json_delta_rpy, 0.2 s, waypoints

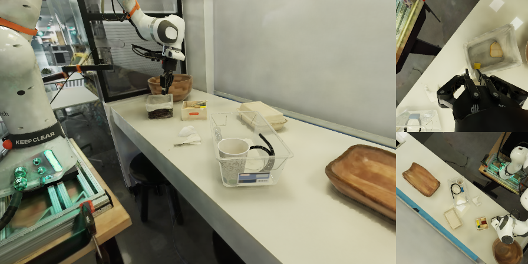R 542 178 144, -27 9 -96, 79 58 -17, 27. Camera 19 -696 406, 57 69 -45, 75 -66 -6

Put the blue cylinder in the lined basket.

{"arm": {"position": {"x": -11.9, "y": -48.9, "z": 12.3}, "rotation": {"roll": 3.0, "pitch": -2.9, "yaw": 13.4}}}
